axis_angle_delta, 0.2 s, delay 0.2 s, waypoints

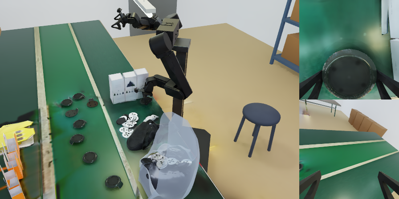R 581 -202 530, 96 0 -29, 9 -95 30, 99. L 249 96 29, 19 9 -98, 40 -92 -1, 88. Base. Camera -200 1735 1205, 20 -80 -56, -97 -25 0

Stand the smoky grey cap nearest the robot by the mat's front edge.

right gripper: 9.9
left position: -0.1 -0.1 -0.8; rotation: -0.03 -0.95 0.30 0.6; gripper: 7.9
base: -0.1 0.0 0.0
